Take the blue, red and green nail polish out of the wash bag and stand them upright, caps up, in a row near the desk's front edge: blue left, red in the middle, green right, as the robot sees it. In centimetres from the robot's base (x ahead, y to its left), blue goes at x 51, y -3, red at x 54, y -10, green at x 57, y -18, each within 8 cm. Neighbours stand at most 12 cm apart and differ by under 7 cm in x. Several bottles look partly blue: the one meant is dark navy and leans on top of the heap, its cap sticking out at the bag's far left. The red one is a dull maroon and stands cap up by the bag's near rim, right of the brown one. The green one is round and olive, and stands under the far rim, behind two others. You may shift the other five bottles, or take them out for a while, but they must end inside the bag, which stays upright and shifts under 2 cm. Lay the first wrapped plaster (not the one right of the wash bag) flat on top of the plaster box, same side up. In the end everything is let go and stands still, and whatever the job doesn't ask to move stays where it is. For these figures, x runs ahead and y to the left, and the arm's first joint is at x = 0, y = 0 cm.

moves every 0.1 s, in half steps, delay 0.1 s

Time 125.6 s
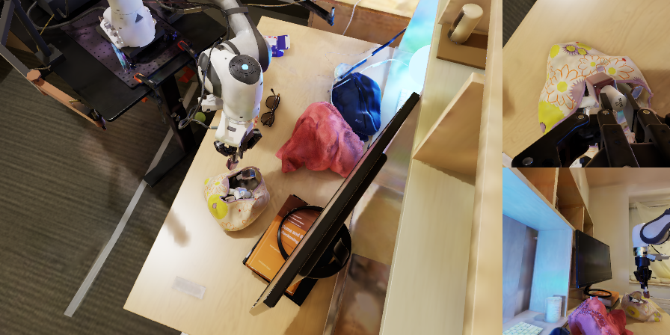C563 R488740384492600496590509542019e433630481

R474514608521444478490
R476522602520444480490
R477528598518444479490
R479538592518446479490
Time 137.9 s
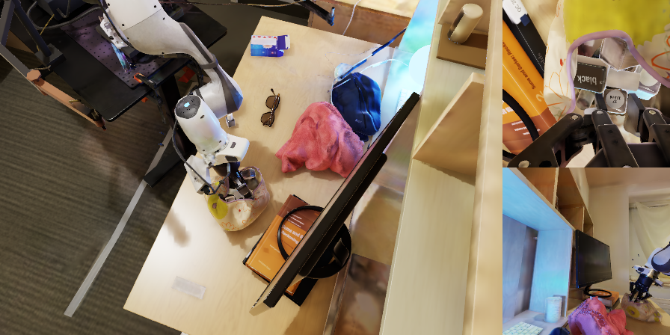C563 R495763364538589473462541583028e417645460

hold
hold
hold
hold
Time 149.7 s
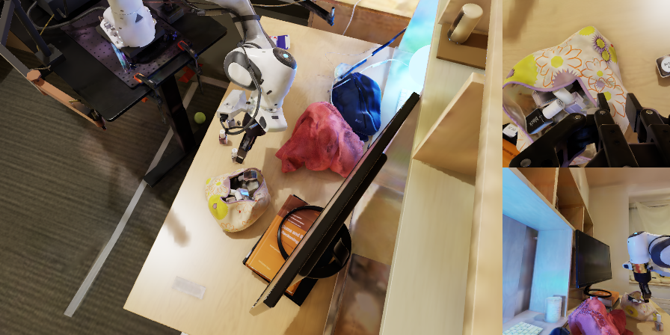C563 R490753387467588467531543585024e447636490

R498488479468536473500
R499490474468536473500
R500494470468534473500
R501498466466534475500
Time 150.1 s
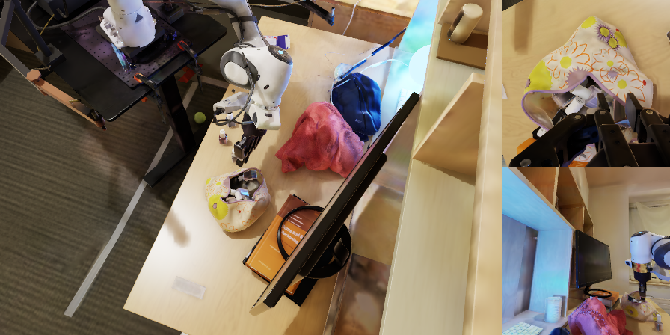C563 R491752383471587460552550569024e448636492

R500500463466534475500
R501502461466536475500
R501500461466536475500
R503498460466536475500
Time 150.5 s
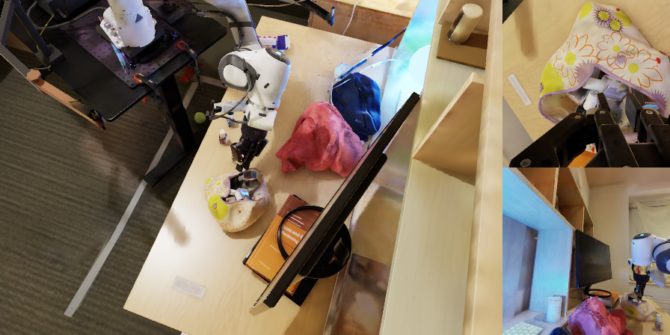C563 R492752378473583452570552549024e451639494

R504496458467534478500
R506496465473524482500
R507500468481514488500
R506502472487508490500
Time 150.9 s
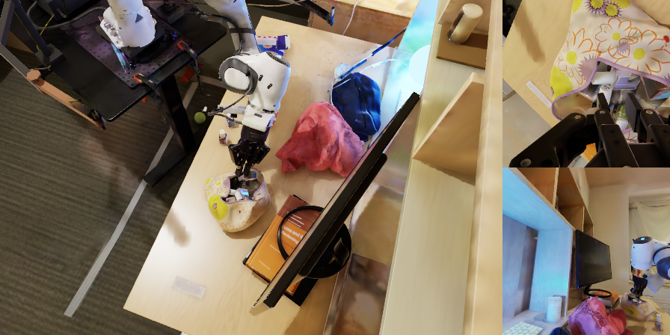C563 R492753374472579445581550530024e455643495

R503502472489506492500
R501502471490506493500
R501504471492504491500
R503504472493504492500
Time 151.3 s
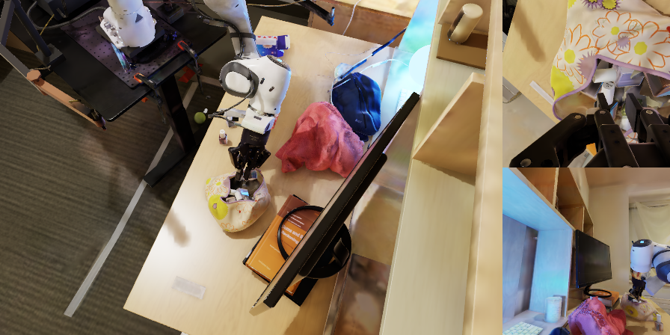C563 R491754371471577443584549524024e456646495

R502502477495502494500
R503498480496500495500
R503496482496500495500
R502494484496500495500
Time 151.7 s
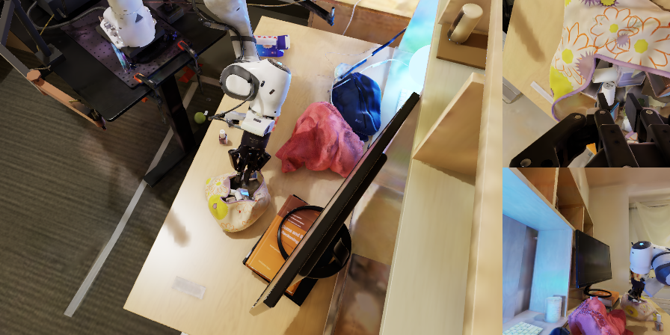C563 R491756370471576442584549522024e457648495

R502494487496500495500
R502494487
R501494488
R502496494
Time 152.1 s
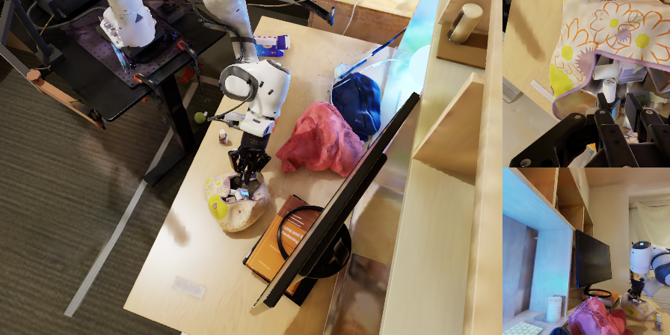C563 R492755369472576441585548521024e457648495

hold
hold
hold
hold
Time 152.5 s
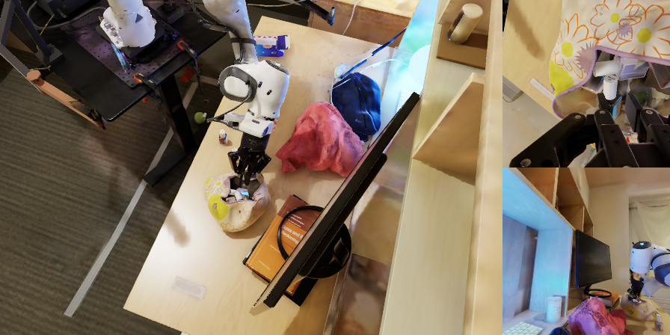C563 R492755368473576441586547521024e458648495

hold
hold
R496500502
R496500502
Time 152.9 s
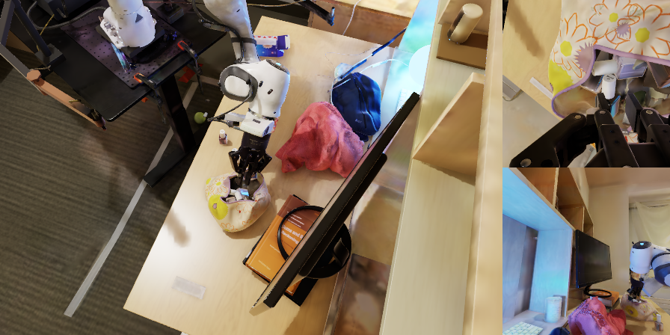C563 R492755368473576441586547521024e458649495

R496500502
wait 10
R499510492
R498520483500504500500
R495528476500506500500
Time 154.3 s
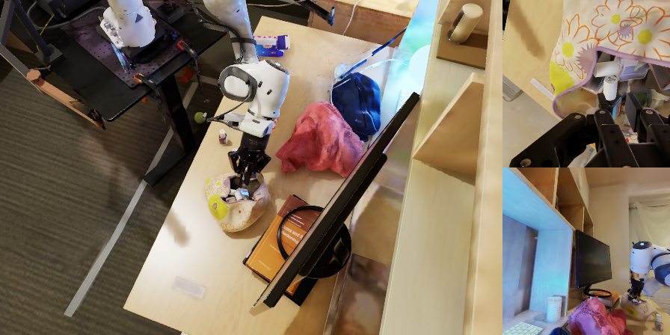C563 R492755368472576441585548521024e458649495

R494534468500508500500
R499528467500506500500
R503526470
R506524472
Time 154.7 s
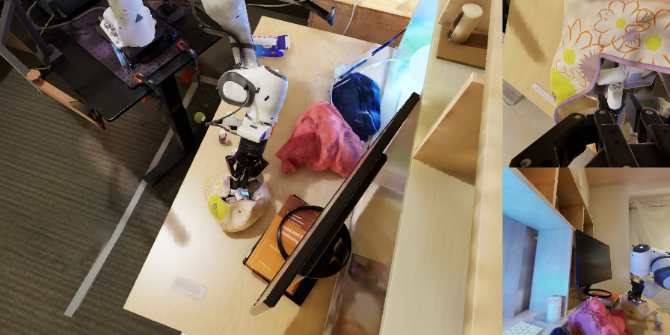C563 R489758366471576442586548519024e458651493

R508518479
R509518482
R507520480
R508518483
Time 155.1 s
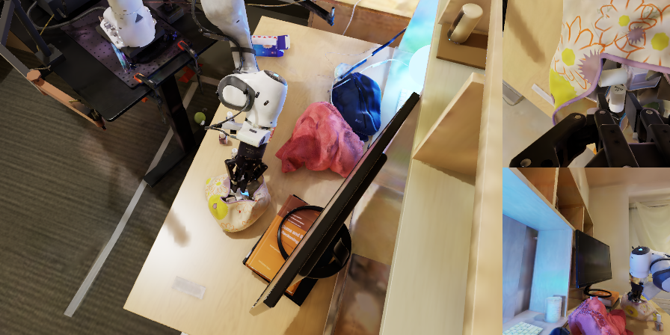C563 R489760364470576441586548519024e458654492

R507522480
R506522479
R507520480
R508518483
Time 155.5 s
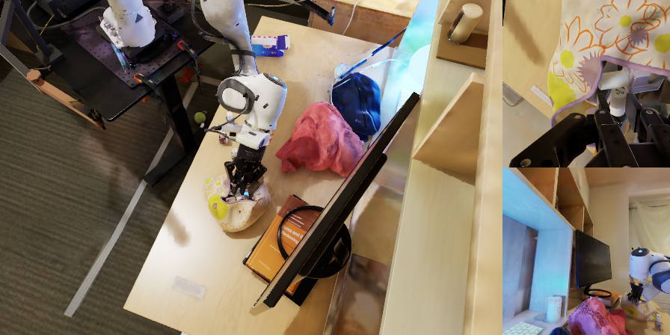C563 R488762363470575442586548518024e458655491

R509514484
R510512487
R511510488
R511510488
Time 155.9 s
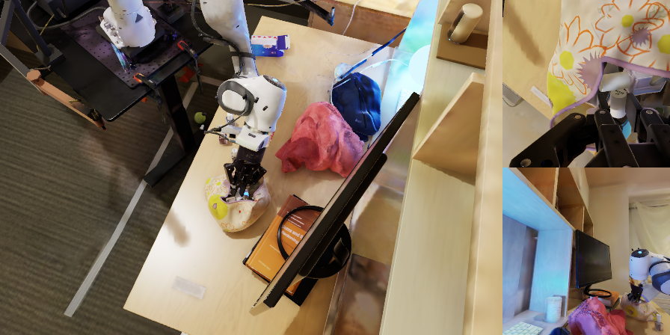C563 R488763362470575442586548518024e458656490

R508508489
R503506492
R501504496
hold
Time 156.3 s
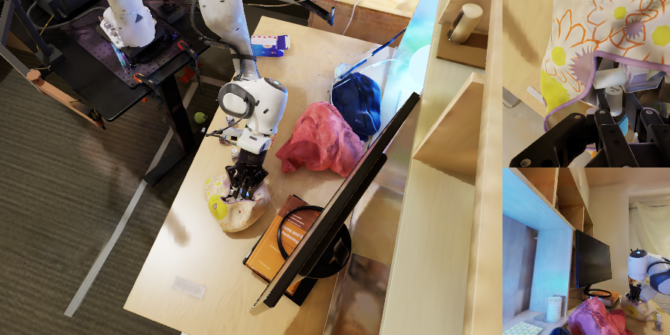C563 R489763361471576442586547518024e458657488

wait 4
R496502502
R496504505
R496502505
R496502505
R496502505
R496502505
R496502505
R496502505
R495502504
R495502504
R495502504500500500486
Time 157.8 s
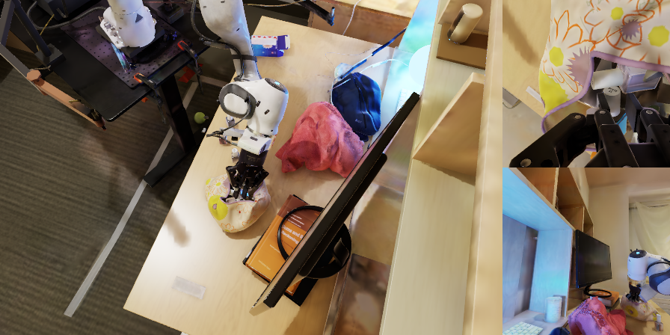C563 R490764361470576442586547518024e458657488

R495502504500500500486
R498502503500500500489
R499504504500500500494
R499502504500500500494
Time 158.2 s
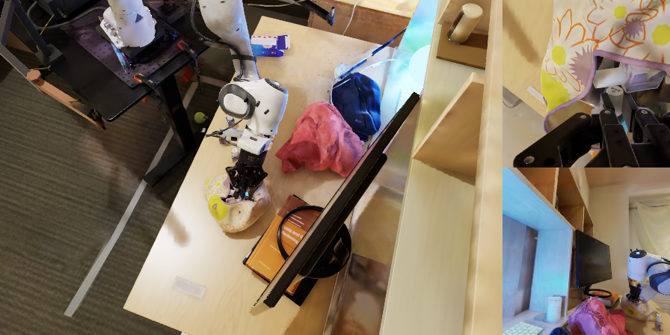C563 R489764361470576442586548518016e458657488

R499502504500500500494
R499502504
R499502504
R499502504
R499502504
R501498506
R501494506503500500490
R504488505
R504484505503500502490
R504478508
R504474508505500504490
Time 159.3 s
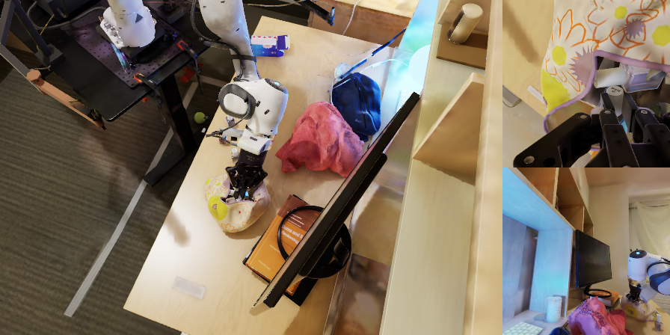C563 R489764361470576442586548519016e458657488

R502470517506502505490
R500468523508504503490
R502464527506506502490
R502464531506506502490
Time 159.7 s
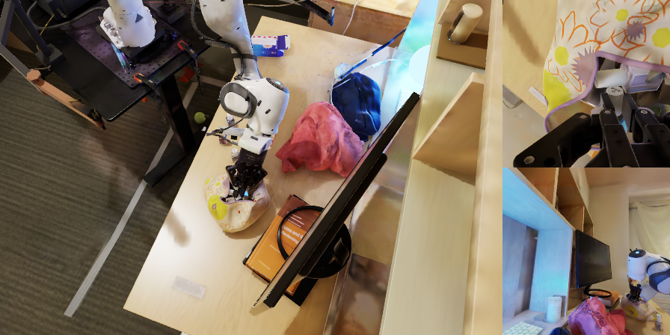C563 R489763362468576443585549519016e458657488

R501462533506506502490
R499462534504506501490
R495456534504504501490
R492450531
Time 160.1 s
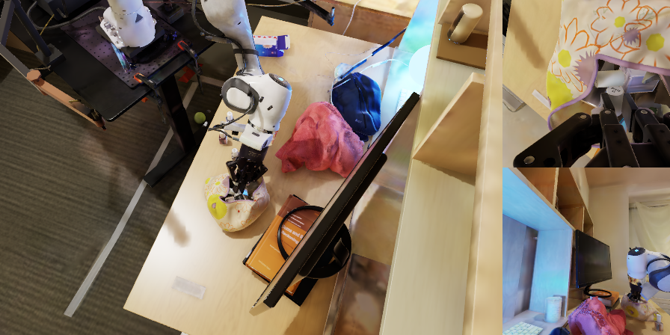C563 R488762365467577445584550519016e458654490

R491440528
R489434524
R495424534
R502416544
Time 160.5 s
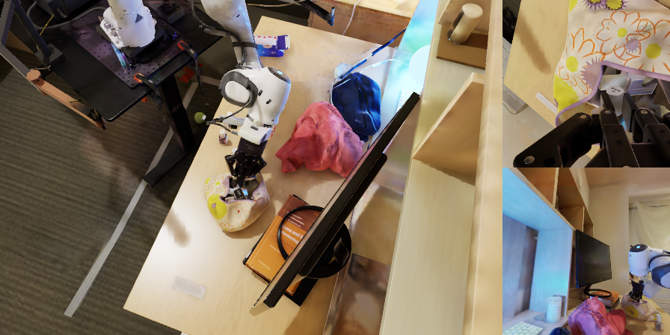C563 R488758368467577446585550519016e457650493

R513424567501502498490
R522436584502502494490
R521448586503504492490
R522462591503504490490
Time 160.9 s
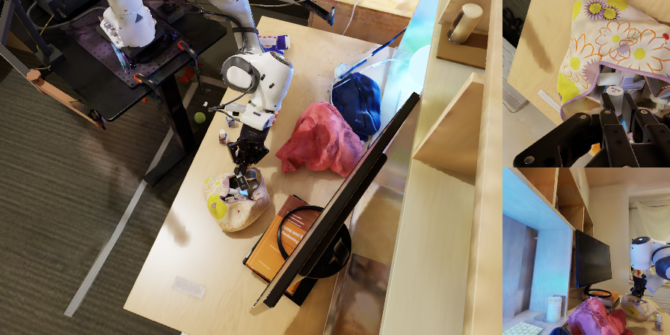C563 R490752377468578447585549521016e456643498

R522470591503504490490
R524476592502504487490
R517476570501504488490
R520486567500504487490
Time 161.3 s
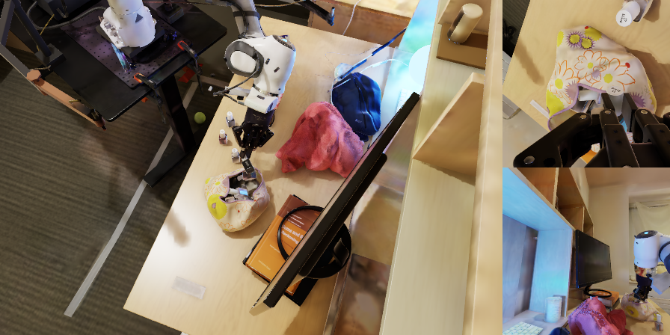C563 R494752390470581449586546522016e455637505

R523494567501502486490
R529504574502502484490
R526500559501502486490
R527508560501502486490
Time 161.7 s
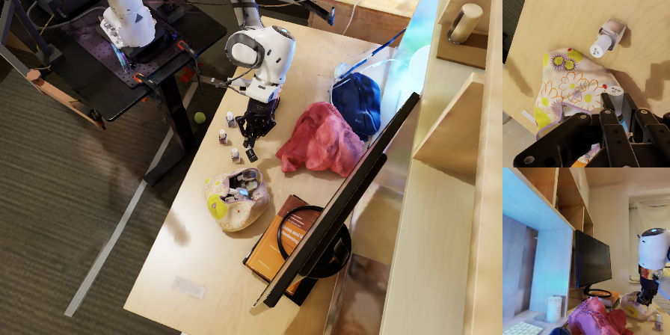C563 R497755401473583450587543523016e455634509

R530516560502502484490
R531528565502502484490
R526518552501504486490
R525520546501504486490
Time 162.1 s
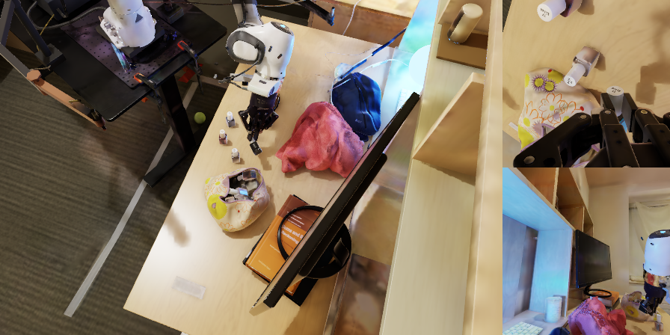C563 R500761410477585452589539525016e456634512

R525520536500504487490
R526522532500504487490
R524522525501504488490
R522514514500504490490
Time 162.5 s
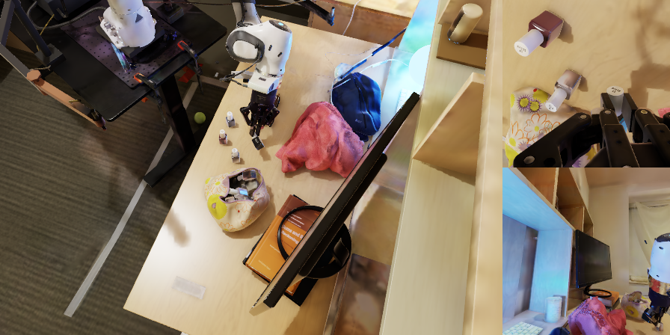C563 R501766417480586453590535526016e456634514

R519512504497504490490
R518510496497504490490
R518510493496506492490
R518510493498506493490
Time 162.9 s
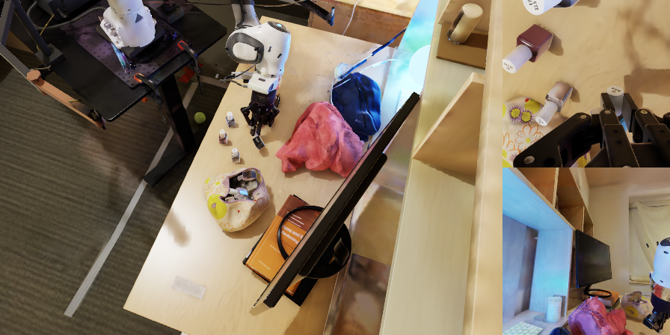C563 R502770420481587454590534527016e457636514

R520510493498506493490
R522510491498506493490
R524508488496506492490
R524504485497506490490
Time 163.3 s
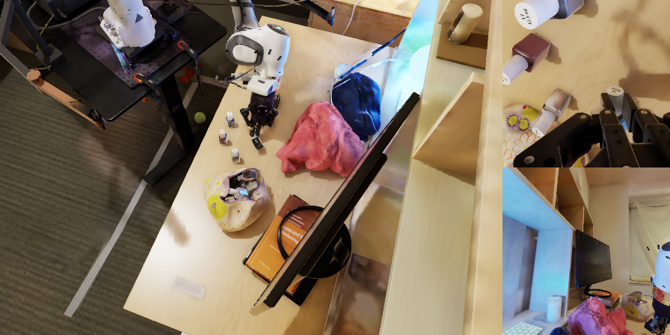C563 R501773421480587454590535527016e458637514

R525498484497504490490
R525492484498504493490
R525490484498506493490
R525488484498506493490
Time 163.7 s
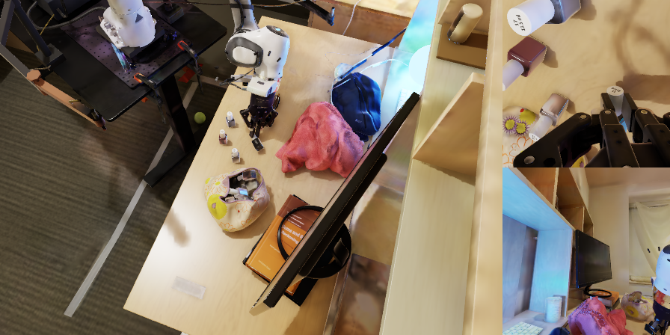C563 R501775421481586454590534527016e459638514

R525488484498506493490
R521490486498504493490
R514494488
R505500494
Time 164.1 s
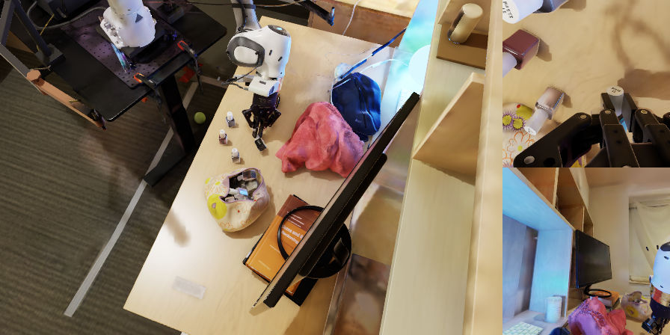C563 R504773420483587453591532525016e459638514

hold
hold
hold
hold
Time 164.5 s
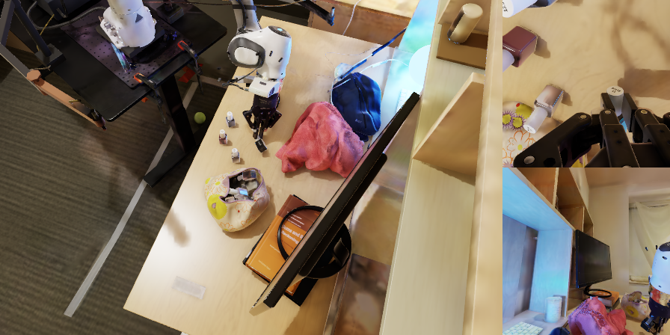C563 R504773419483587453592532524016e459639514

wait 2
R502504501
R502510501
R500512500
R500514500
R500516497
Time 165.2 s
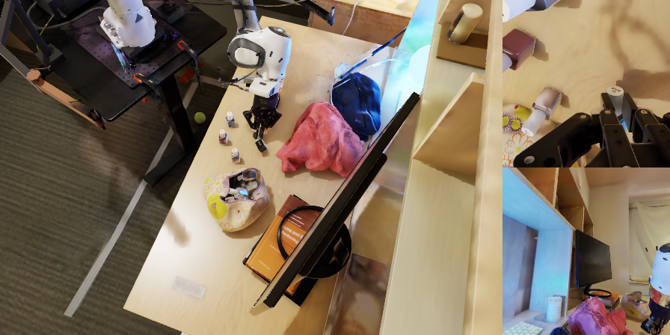C563 R504774419483587453592532525016e460640514

R500516497
R501516496
R501514496
R502514497
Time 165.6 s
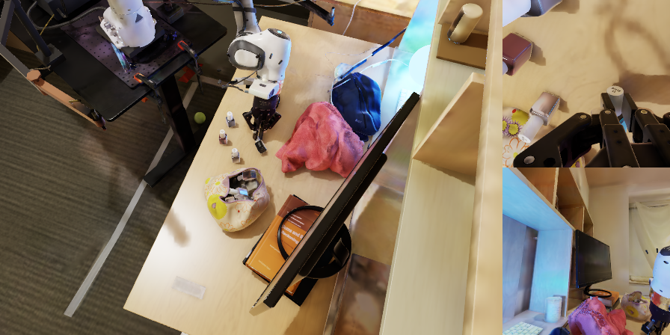C563 R504777419483587453592532525016e460641513

R502514497
R501514498
R500518497
R498522499
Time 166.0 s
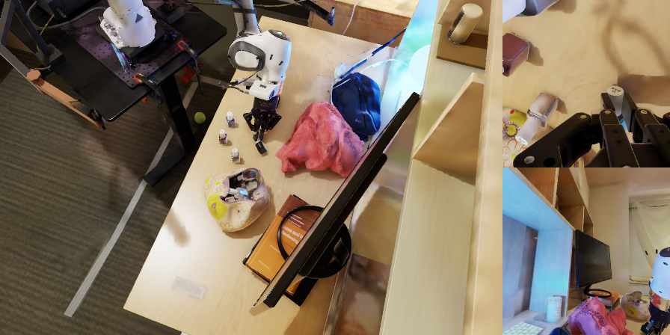C563 R504777419483587453592532524016e461642513

R500500500
hold
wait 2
R500500500500500500518
R500500500500500500518
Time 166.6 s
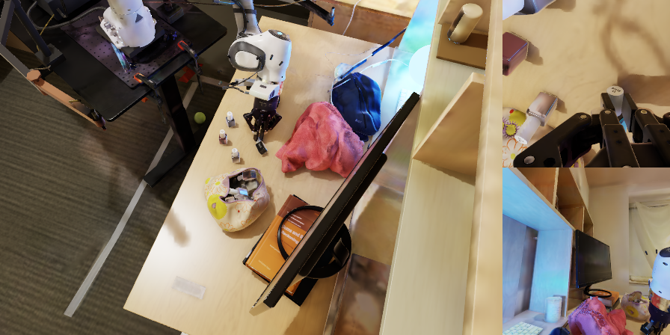C563 R505777419483586453592531524016e461642513

R500500500500500500518
R500500500500500500508
hold
hold
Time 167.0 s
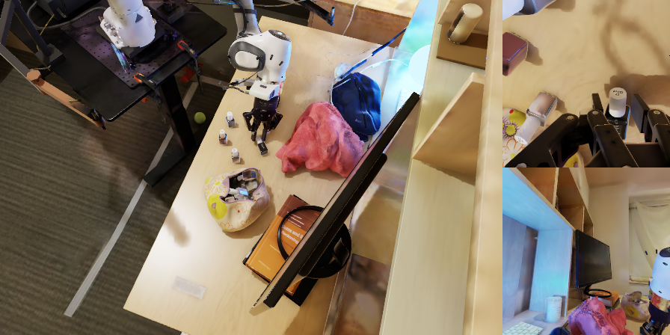C563 R505777419483586453592531524034e461641513

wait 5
R500472503
R501446506
R495414476497490498500
R484388448494480495500
R469378417490470493500
R457382403489462492500
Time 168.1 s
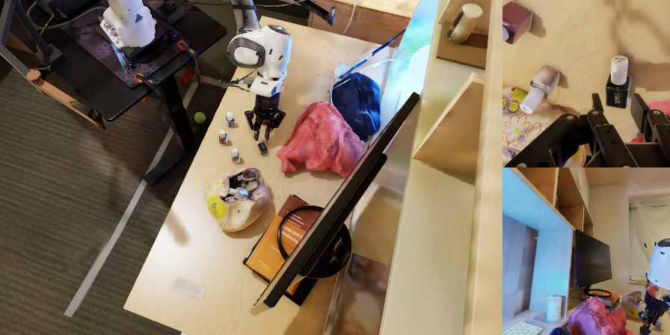C563 R507767413488585449592529527034e458637512

R452412407490462493492
R453440415492464494492
R461460426494466495494
R473476452497472498500
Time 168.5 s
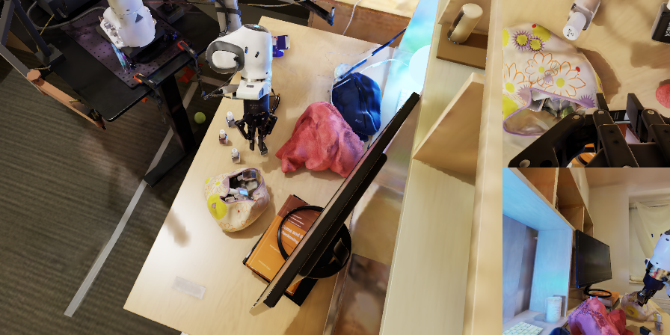C563 R502754396501582443588526539026e452632506

R477488453497472498500
R482494447495470496500
R483496432494468495500
R486498442492474497500
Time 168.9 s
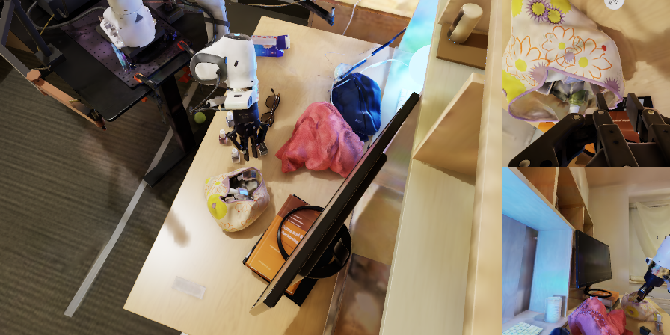C563 R498752387511580442584524548026e448632498

R486502432492474497500
R491506431491472498500
R495510429491472498500
R494510431491474498500
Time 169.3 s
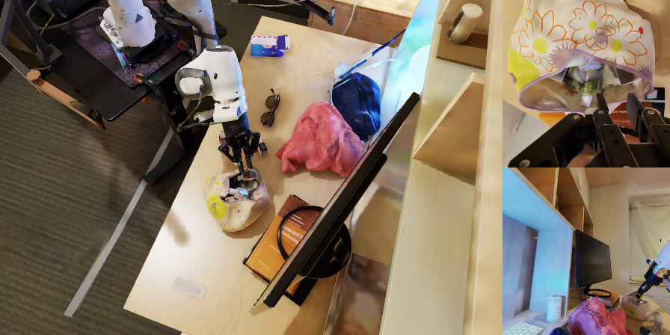C563 R495752377520578441580522556026e444634488

R499510452493478500500
R506514462493482500500
R511516471494484501500
R516518475496484502500
